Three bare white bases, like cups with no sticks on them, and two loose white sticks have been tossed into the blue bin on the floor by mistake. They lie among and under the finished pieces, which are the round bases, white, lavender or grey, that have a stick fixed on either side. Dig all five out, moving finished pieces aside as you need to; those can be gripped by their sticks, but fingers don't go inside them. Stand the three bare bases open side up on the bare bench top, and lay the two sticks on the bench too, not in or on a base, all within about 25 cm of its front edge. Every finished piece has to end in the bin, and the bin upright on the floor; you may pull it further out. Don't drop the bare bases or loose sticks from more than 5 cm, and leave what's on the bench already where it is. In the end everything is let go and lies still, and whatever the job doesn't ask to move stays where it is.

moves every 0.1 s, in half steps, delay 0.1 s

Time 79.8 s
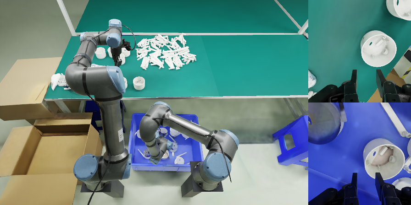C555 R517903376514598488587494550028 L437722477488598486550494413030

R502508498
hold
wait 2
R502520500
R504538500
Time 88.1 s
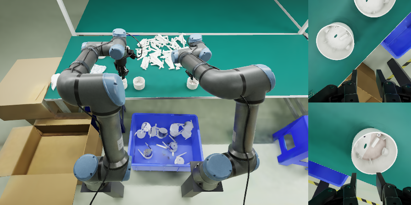C555 R581733461514598488586494550030 L450722447491599486569496428030

R628438460 L568506357506464502500
R626440462 L572514357504464500500
R613444467 L577538368506462500500
R603450470 L580556378506460500500
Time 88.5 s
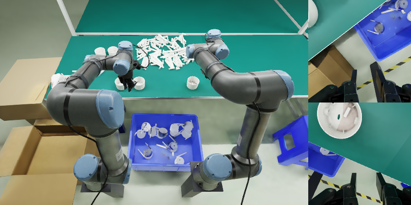C555 R604722454514598488586494550030 L462724421493599487584498445030

R582458477 L582588402506456502500
R568464481 L583606422504456500500
R545476488 L578630454504458500500
R533480491 L573640472504462500500
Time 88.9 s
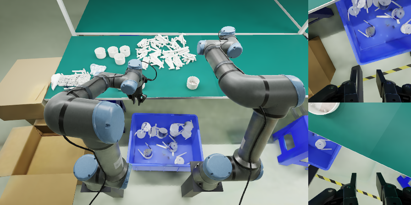C555 R618716449514598488586494550030 L477740404496599489595501470030

R516490495 L567648489504466500500
R508492499 L565648495504466500500
R500496502 L562650499504466500500
R500496502 L562650501502466502500
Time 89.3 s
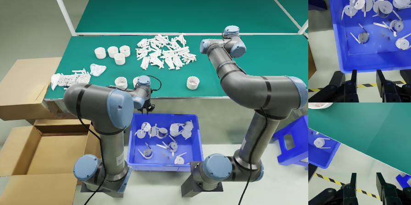C555 R621714448514598488586494550030 L491770402498600492600501496030

R500496502 L562650499502468502500
L562650501502466500500
L562650501504466500500
L562650501504466500500
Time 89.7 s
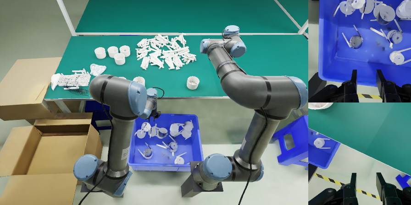C555 R621714449514598488586494550030 L501794402499600493599502515030

L564648501504468500500
L562648501504466500500
L564650501504466500500
L562650499504466502500
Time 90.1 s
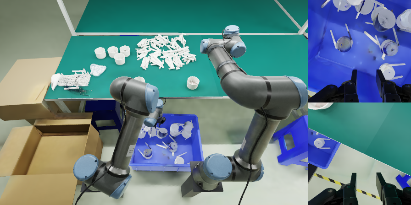C555 R621714449514598488586494550030 L513821403500600496593501536030

L562650499504466502500
L560650499504466502500
L556652501504466500500
L552654500504468500500
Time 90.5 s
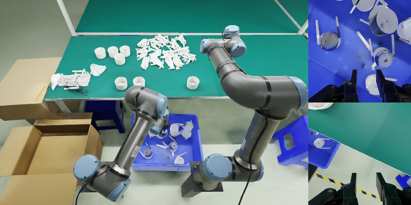C555 R621714449514598488586494550030 L524849403500600498583501556030

L542656499502472500500
L536658497502478500500
L522648498500488500500
L516638495
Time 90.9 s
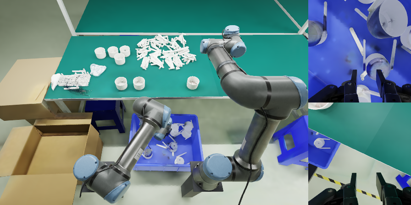C555 R621714449514598488586494550030 L532877404500600500573500569030

L506614497
L502598494
L498566496
L498548496
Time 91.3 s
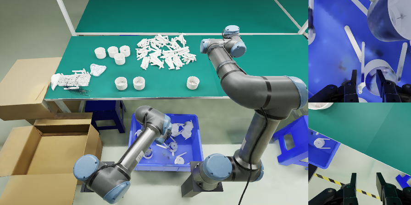C555 R621714449514598488586494550030 L534897404500600500572500569030

L500524496
L500512496
L500502496
L498502496
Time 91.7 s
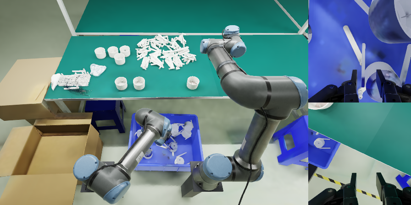C555 R621714449514598488586494550030 L534901404500600500572500569030

L498502496
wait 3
L500522498
L500542498
L500566500
L498574498
L498570498
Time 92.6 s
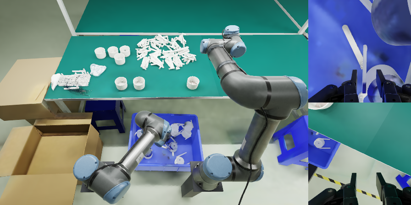C555 R621714449514598488586494550030 L534909403500600500572500569030

L498556498
L500540500
L500532502
L498520502500500502470
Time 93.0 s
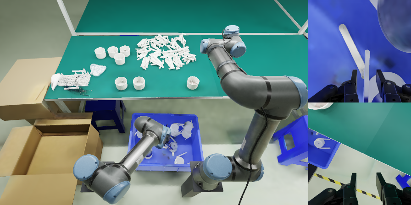C555 R621714449514598488586494550030 L533919403500600500572500569030

L498512500500500502470
L498504500500500500470
L500502500500500500485
L500500500500500500493
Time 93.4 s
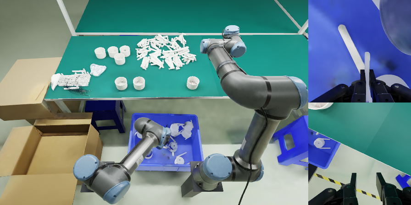C555 R621714449514598488586494550030 L533921403500600500572500569007

L500500502500500500493
L500500502500500500493
hold
L500478502
L500458500
L493430491502506500493
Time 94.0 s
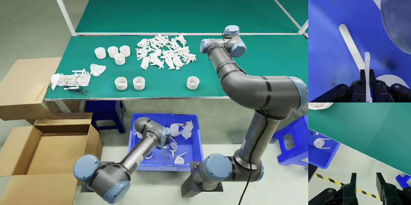C555 R621714449514598488586494550030 L533920403500600499572501569007

L485420485502512500493
L460440451500536500493
L440468425500558498493
L425494406500572498493
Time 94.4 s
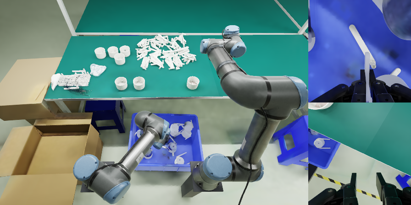C555 R621714449514598488586494550030 L528909396499600500581501558007

L429500410500570498493
L444518429500554500493
L454536444500540500493
L475550468500520500493
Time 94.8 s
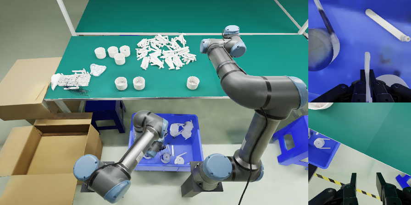C555 R621714449514598488586494550030 L516910381500600500598500522007

L485554483500508500493
L496546496
L498536498
L500520500500500500521
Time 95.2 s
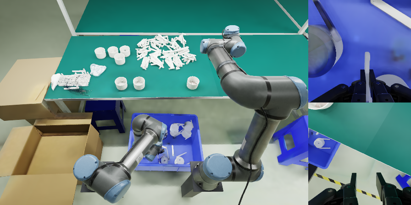C555 R621714449514598488586494550030 L513919378500600500599500516007

L500512500500500500521
L500504500500500500521
L500500500500500500511
hold
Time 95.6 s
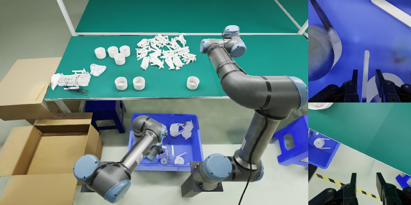C555 R621714449514598488586494550030 L513921378500600500599500516028

hold
hold
hold
L504478504
L506456504
